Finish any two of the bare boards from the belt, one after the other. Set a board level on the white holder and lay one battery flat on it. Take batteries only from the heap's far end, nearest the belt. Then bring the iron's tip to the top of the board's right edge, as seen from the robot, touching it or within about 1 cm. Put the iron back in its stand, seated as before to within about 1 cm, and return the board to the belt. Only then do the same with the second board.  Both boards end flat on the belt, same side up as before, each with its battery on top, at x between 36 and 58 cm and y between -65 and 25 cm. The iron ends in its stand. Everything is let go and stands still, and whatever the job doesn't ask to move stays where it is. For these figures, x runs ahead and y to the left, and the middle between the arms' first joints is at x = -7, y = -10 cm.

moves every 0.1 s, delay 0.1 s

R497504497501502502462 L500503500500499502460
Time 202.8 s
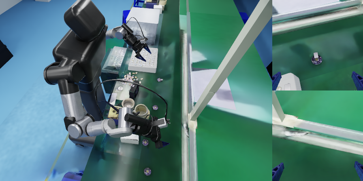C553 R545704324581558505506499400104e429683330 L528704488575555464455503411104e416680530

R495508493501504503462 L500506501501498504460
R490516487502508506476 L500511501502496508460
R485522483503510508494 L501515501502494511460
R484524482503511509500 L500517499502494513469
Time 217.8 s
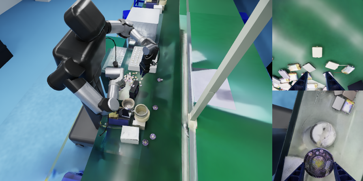C553 R465750442497594533600500510042e460683359 L513752479482598491546500411028e481663526

R501514518 L502521501
R502518522 L502522502500501500500
R501517518 L501519502
R500514512 L500515501
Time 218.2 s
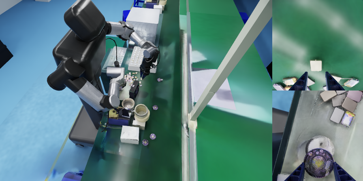C553 R466756449497594533600500510042e459685365 L514760479481598491545500411028e482666523

R500513506 L500508501500499500491
R499512503 L500503501500499500491
R499508501500500500509 L500502500500500500484
R499503501e504496500 L500502500500500500488
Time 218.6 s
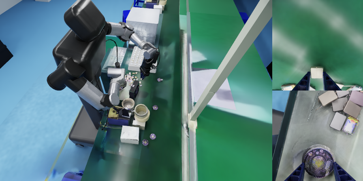C553 R466760451497594533600500509043e459685367 L514762480481598491545501411016e482667522

R499503501501500500514e506495499 L500500499500500500493
R499502501501499500513 L500497499500500500493
R499493500500499500511 L500490499499500500493
R498485499 L501483501
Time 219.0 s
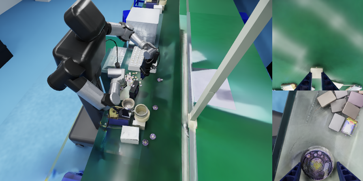C553 R466759451497594533600500510055e461684367 L514760479480598490545500411016e482666523

R500474494499506502485 L497482500500499499490
R501468487498513503484 L492483495500498499490
R500478491499509502491 L493490497
R500481488498509503500 L491494496500498500490
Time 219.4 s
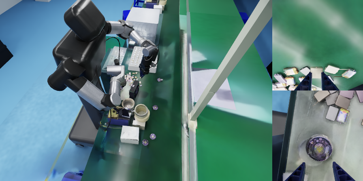C553 R466750447498595531600503498040e462682364 L512754478482598490547500411016e481664526

R501478479496515504500 L487494494501497500490
R503483487498510502500 L491496496
R502485486499509503500e507490489 L491497497500499500490
R502482478497515505500e509486484 L487497495500497500490
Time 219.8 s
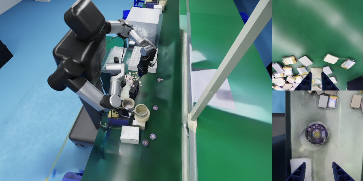C553 R466743440497596528598509480040e463680361 L508752476481598490550500413016e479663528

R506479473496517504500 L484496492500497499490
R504479475496517504500 L484496491500498499490
R503480474496517504500 L484497491500498500490e492505504
R503481473497517505500e507481479 L484498491500497500490e492506503
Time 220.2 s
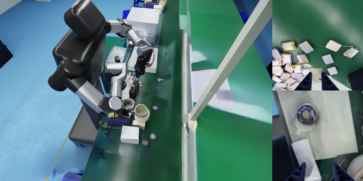C553 R468735428497598522588513455040e465675354 L502751472482598490553501415016e477663529

R503482473497518505500e509476477 L483498490
R506483473496517504500 L483497491499498500490
R503483474496517504500 L483498491500497500490
R504484473496518504500e503477479 L484498492500497499490
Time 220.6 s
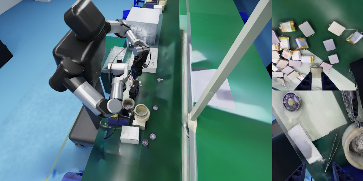C553 R469728416494598517572516432040e466668346 L495750468483598489557501418016e475665530

R502484474496517505500e504472477 L483498491500498500490
R504485473496517504500 L483499491500498500490
R503485475496517504500 L483499491500498500490
R502486474496517505500e497476479 L481498490499498500490
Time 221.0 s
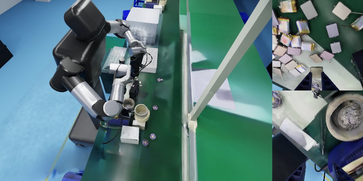C553 R469722405491599513550515415040e466660337 L488749464484598488560500420016e473666531

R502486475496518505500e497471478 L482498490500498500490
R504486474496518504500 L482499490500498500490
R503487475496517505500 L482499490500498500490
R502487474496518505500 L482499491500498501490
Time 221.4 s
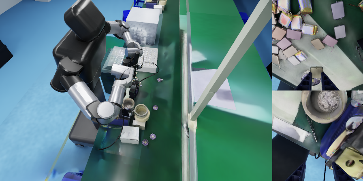C553 R470717395486599510525513404040e464651329 L482748460484598488563500422012e472668531

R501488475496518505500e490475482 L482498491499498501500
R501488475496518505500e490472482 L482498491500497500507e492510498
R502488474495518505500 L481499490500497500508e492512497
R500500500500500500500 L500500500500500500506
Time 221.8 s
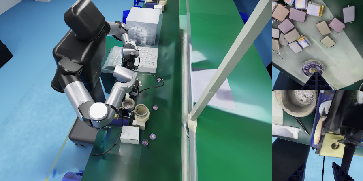C553 R469712384480598508498508400040e460644323 L475748456485598487566500425005e470671530

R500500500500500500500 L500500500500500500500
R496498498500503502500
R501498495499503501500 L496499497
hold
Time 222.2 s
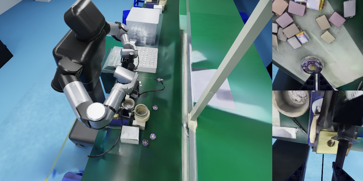C553 R469712384480598508498508400040e459643322 L475748456485598487566500425005e469672530

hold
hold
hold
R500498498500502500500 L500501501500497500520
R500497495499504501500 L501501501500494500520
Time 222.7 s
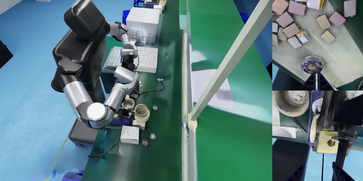C553 R469712384480598508497508400040e459642321 L475748456484598487567501426014e469672530

R500495489498508502500 L504502500500488500511
R500492484497512503500e491483491 L506502500500483500500
R500491480496514503500e489480489 L506503501500481500500
R501491479496515504500 L507503502500480499500
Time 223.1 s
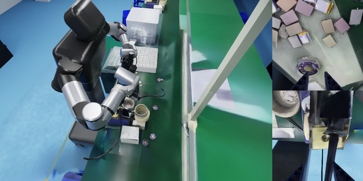C553 R469708378477597507481503402040e456638319 L476749457488598484582501443025e466672532

R500492483497513503500 L507504502499480499500
R501493486498510502500 L508504501499481500500
R500496493499505501500 L509505502500481500500
R501499498 L510505500500481499500e484510499
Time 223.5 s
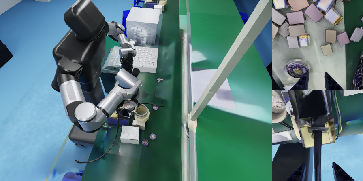C553 R469706373475596508467499405040e452634316 L480750457493598481595500469025e460674533

Re501492500 L509510499500482500500e482513497
Re501490500 L508514499499482500500
L506520500500489500500
L501523500500497501500
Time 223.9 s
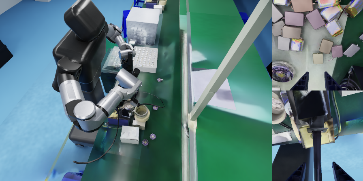C553 R469706373475596508467499406040e452632316 L483756457498598480600500491025e455678532

L500519500
L500515501
L500508500500500500494
L500500500500500500494
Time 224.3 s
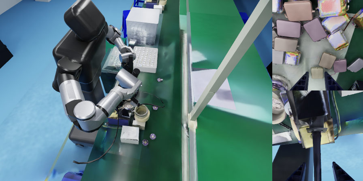C553 R469706373475597508467499405040e452632316 L483760457498598480600501491023e454680531

L500500500
L499498499
hold
hold
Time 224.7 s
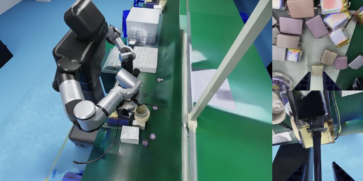C553 R469706373475597508467499405040e452632316 L483760457498598480600501491020e454680531

hold
L502500502500500500506
L503500502500500499506
L502503501
L501505500
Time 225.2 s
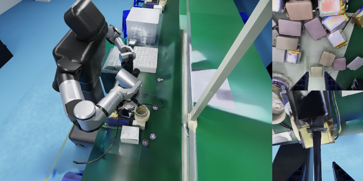C553 R469706373475597508467499406040e452632316 L484760458499598480600500491025e454680531

L500504500500500500494
L499502499499500500494
L500502499499500500485
L500502500500500500488
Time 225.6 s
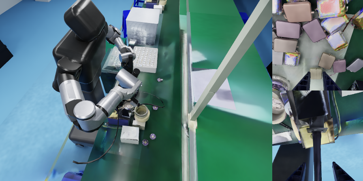C553 R469706373475597508467499406040e452632316 L483761457498598479600500491016e453679531

L501493500500500500493
L501484501500500500493
L492475497500503500493
L483471494500505500490
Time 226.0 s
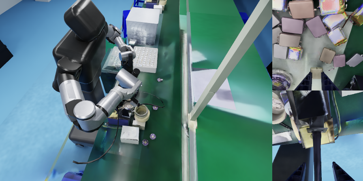C553 R469706373475597508467499406040e452632316 L482756458497598480599501490015e454678532

L478478491500505499490
L480487492500504499490
L479492493499504501490
L487495495e493505498
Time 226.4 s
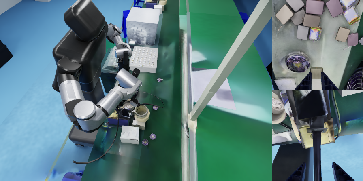C553 R469706373475597508467499406040e452632316 L474749455497598480599500484015e453678533

L490497496e493506497
L491497495500501500490
L490497496
L492498496
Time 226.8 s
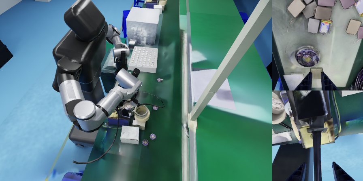C553 R469706373475597508467499406040e452632316 L470748454496598480598500482015e452679532

L494499497499501500490
L494499497
L494498497
L494498498500501500490
